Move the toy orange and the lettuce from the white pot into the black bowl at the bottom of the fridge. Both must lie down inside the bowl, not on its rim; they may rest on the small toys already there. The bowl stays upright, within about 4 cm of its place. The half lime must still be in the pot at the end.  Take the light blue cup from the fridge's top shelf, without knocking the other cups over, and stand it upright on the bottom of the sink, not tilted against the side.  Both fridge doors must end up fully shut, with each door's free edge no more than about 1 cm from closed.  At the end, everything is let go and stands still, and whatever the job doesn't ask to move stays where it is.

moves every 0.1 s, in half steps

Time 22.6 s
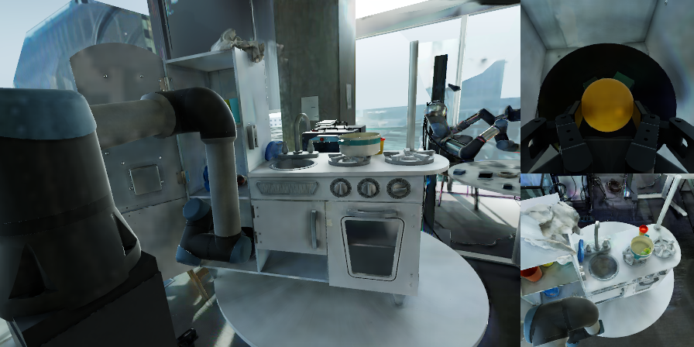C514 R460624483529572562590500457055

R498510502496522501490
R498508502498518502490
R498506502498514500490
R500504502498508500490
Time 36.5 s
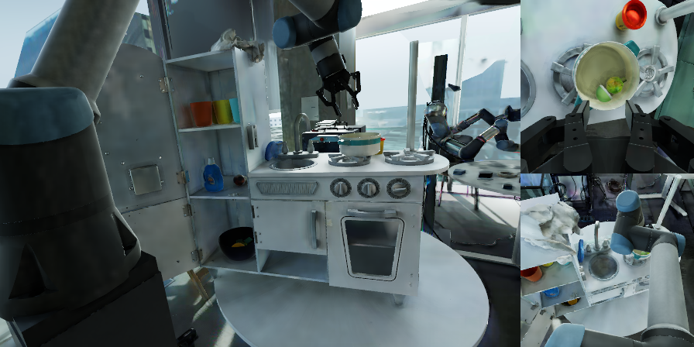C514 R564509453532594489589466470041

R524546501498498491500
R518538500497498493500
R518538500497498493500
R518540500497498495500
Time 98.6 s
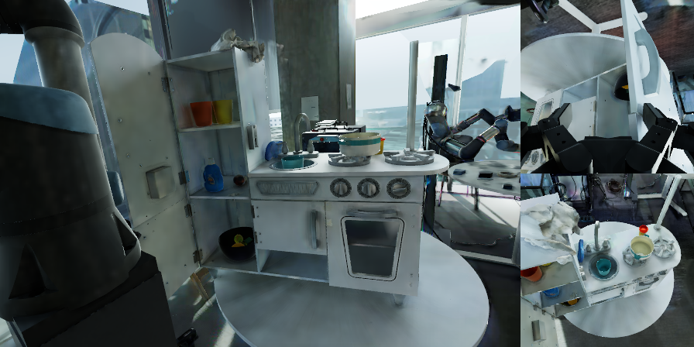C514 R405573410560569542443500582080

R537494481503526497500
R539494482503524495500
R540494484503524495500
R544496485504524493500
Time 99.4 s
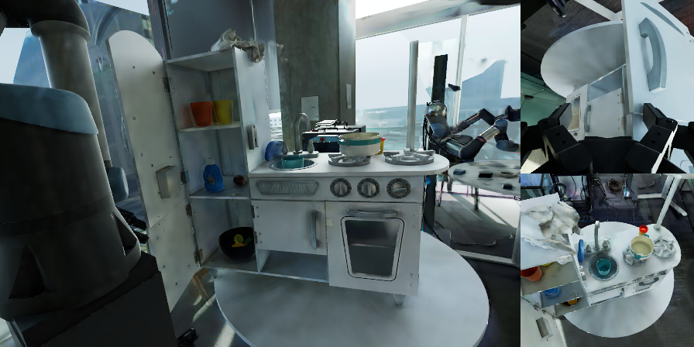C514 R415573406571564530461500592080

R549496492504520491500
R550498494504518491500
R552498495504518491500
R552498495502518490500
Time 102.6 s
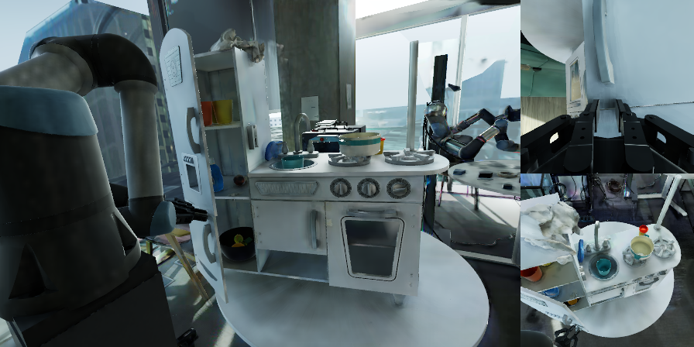C514 R448571426587541528473492596020

R520498549509494494492
R520500549509494494500
R520500549509494494500
R517500543509494496500
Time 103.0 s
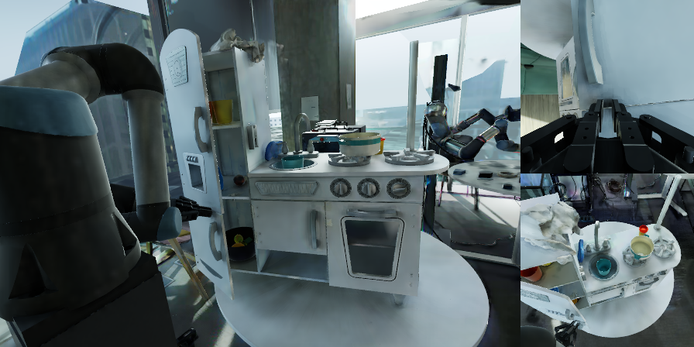C514 R450571432587538532470489595012

R520500541509492496494
R522500540511490496494
R524502542511490494494
R526502542511488494490
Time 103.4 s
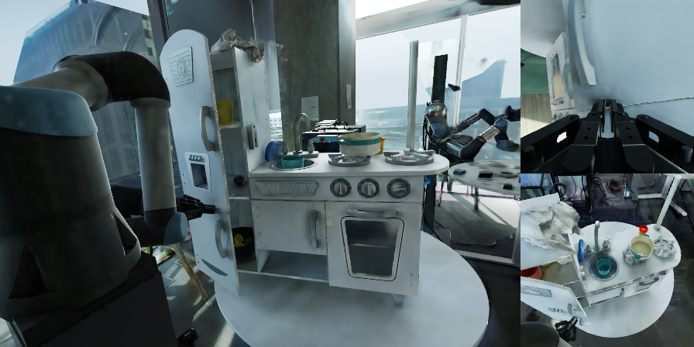C514 R453571436586535537466485593006

R526502542511490494500
R526502540511490494500
R525500538511490494500
R520500531509492496500
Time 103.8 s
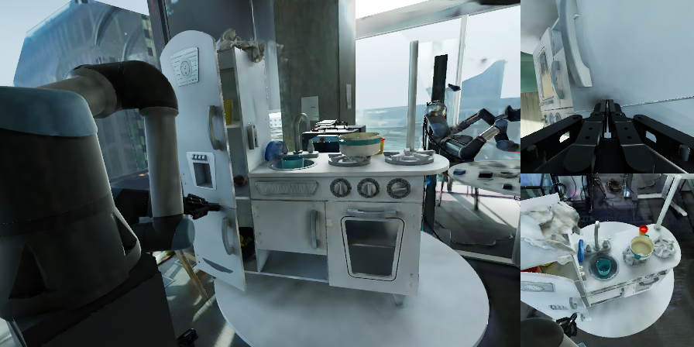C514 R455572440585531542462482591002

R518500528509492496500
R517500526509492496500
R517500526509492498514
R515500524509492498500
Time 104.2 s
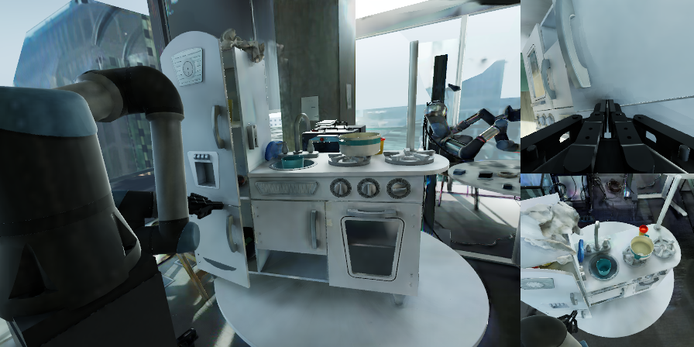C514 R458572444584528546458479588002

R515502524507492497500
R514502521507494497500
R512502519507494497493
R510500519507494497490
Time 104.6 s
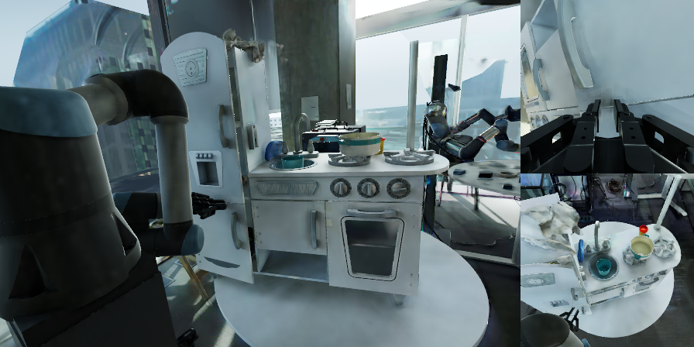C514 R459572446583526549456477587016

R511500517505494497490
R509500514504496499490
R509500514504496499500
R508500512
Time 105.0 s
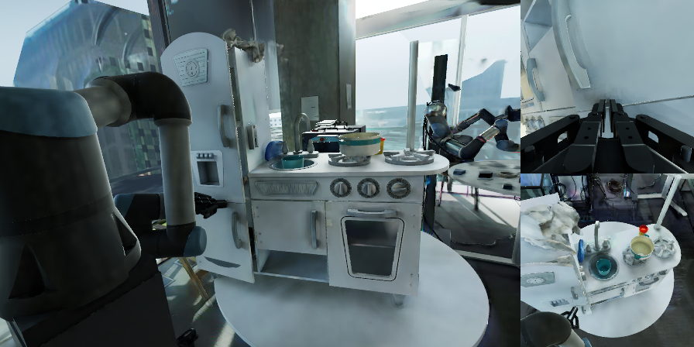C514 R460572448582524551454476585006

R508500512
R508500512502496498500
R508500512
R506500509
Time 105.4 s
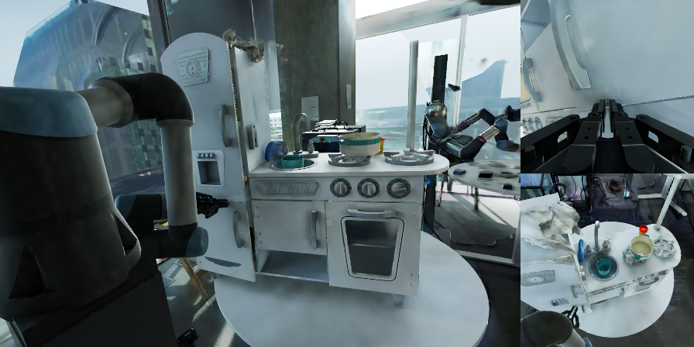C514 R461572449582523553453475584006

R506500509502498498494
R506500509504498499514
R506500509
R506500509504496499500
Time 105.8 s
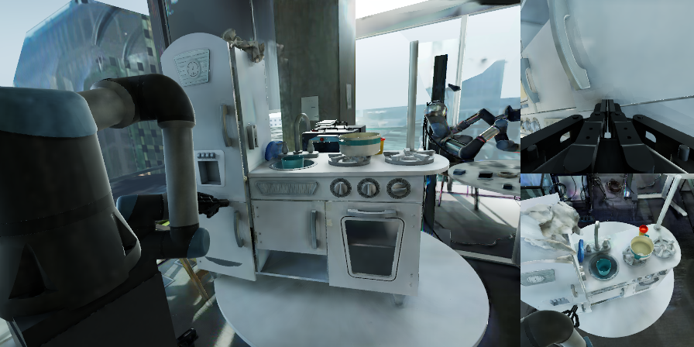C514 R461572449581522553452474584001

R506500509502496498505
R506500509502496498494
R506500509502498498486
R505500507502498498486
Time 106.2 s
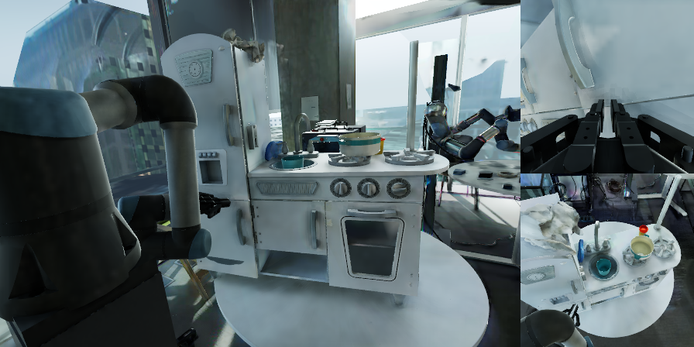C514 R462572450581521555451473583009

R503500505
R503500505
R502500502
hold
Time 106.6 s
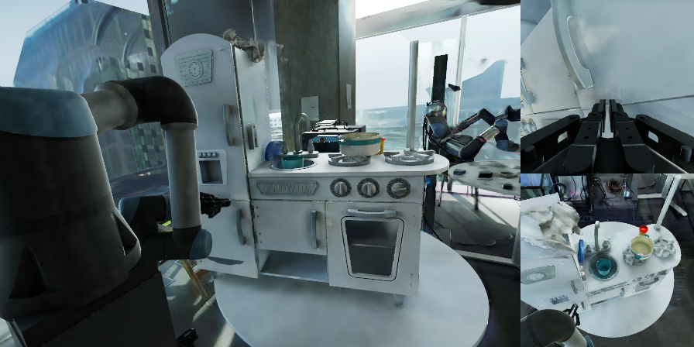C514 R462572451581521556450473582006

hold
R502500502
R503500505
R503500505
R503500507
R503500507
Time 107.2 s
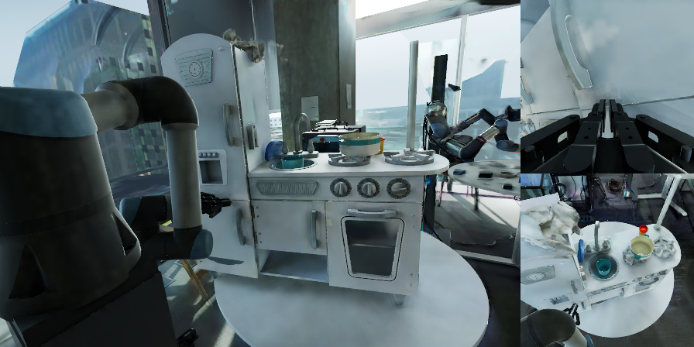C514 R462572451581520556450473582006

R503500507
R503500507
R504500509
R504498509
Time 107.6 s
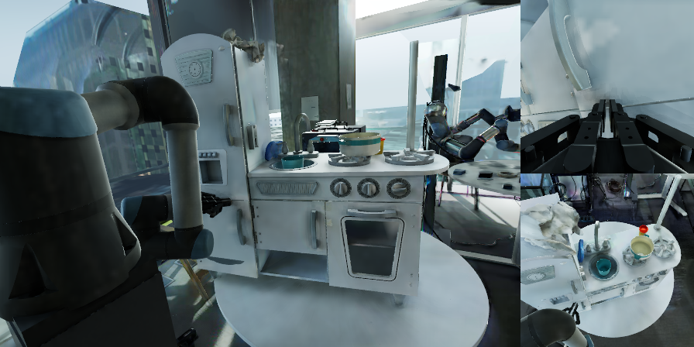C514 R463572452581521556450473582006

R502498509
R502498509
R502498509
R502496509
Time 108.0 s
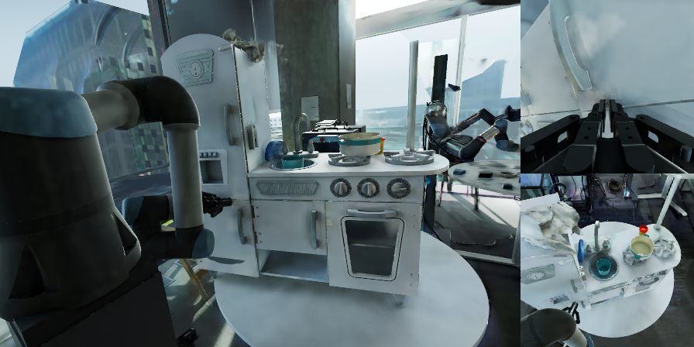C514 R463572453581521556450473582006

R502496509
R502496511
R502496511
R504496511
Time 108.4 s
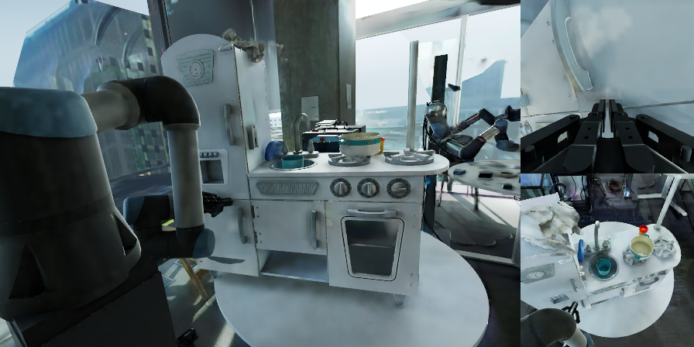C514 R463573454581521556450473582006

R500500500
R500500500
hold
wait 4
R492490488500500500514
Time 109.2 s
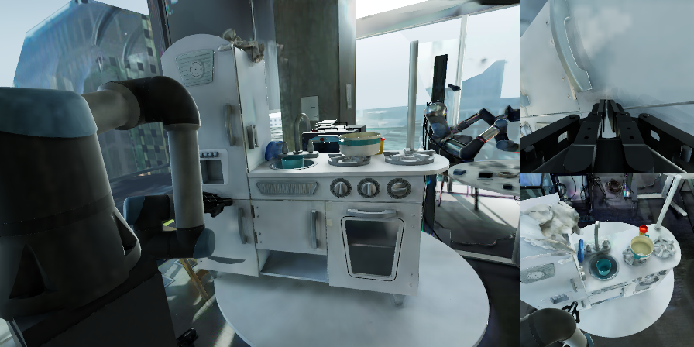C514 R464573454581521556450473582006

R487482477
R477464456497500503540
R468448438496500507540
R462440428488500518540
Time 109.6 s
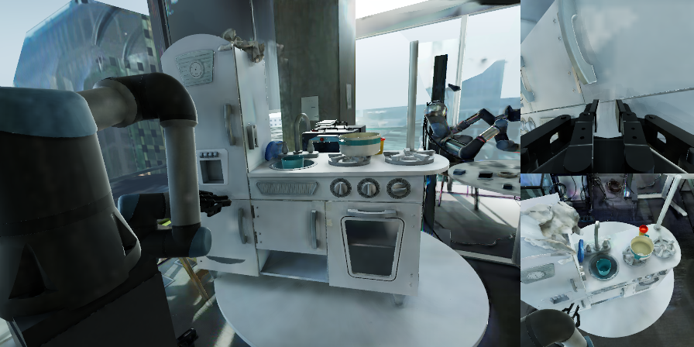C514 R461570450580522555450473583026

R458436421482500529540
R457436423476500536540
R459440424473500539540
R462446430479500530530
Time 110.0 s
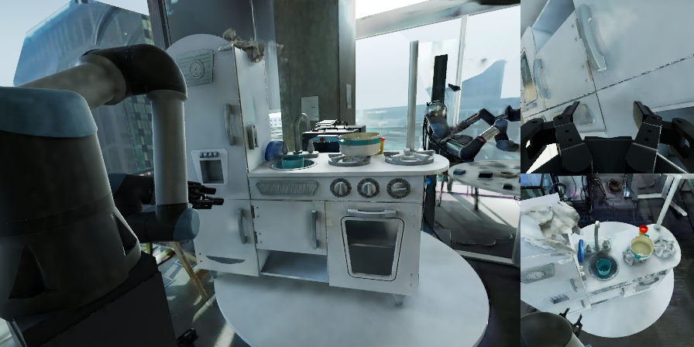C514 R457562441576537553454475585064

R465450435485500521526
R476464452491500512515
R482476468494500507500
R490484481
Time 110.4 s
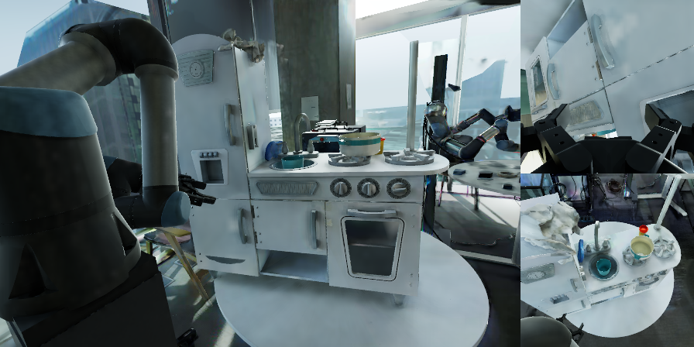C514 R453558435574545551456476586085

R494492491
R497494495
R498496498
hold
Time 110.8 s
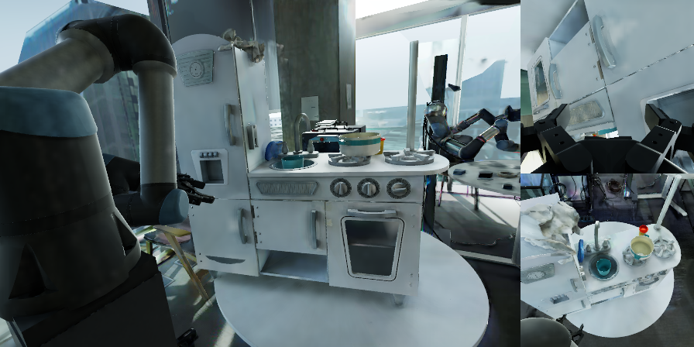C514 R453557434573546550456476586085

hold
hold
hold
hold
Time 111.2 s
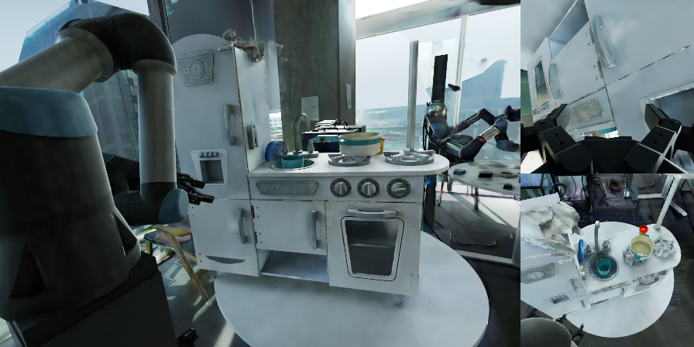C514 R453557434573546550456476586085

hold
hold
hold
hold
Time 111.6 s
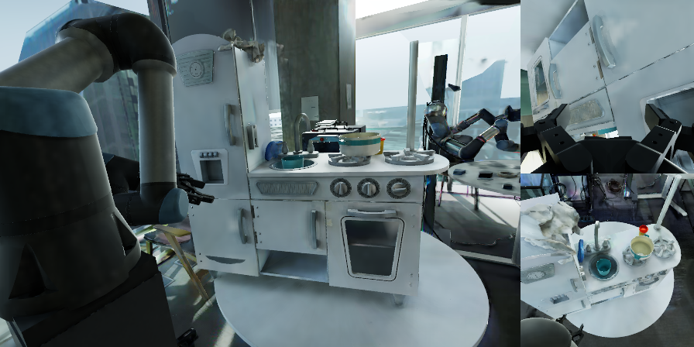C514 R453557434573546550456476586085

hold
hold
hold
hold
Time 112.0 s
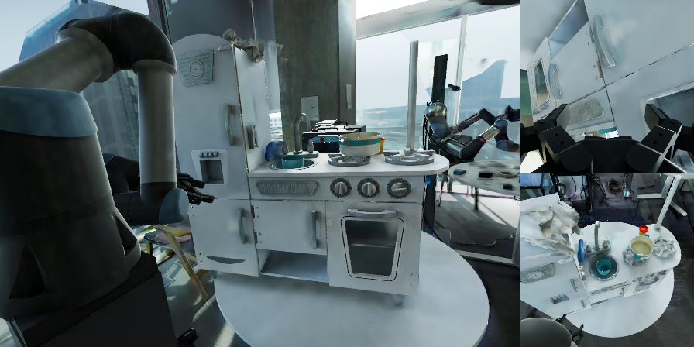C514 R453557434573546550456476586085

done
